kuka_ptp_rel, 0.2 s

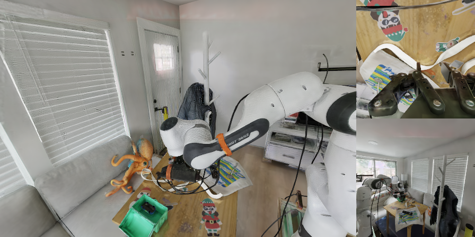R joints 14 2 6 -116 -18 109 105, 512 110 103, -5 -30 -95, 98 18 -11, 42. Camera 256 576 618, 50 -78 -36, -85 -52 -6

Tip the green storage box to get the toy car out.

PTP_REL {A1 3.33, A2 4.52, A3 1.60, A4 5.54, A5 -4.00, A6 -5.35, A7 7.15}
GRIP(37.9)
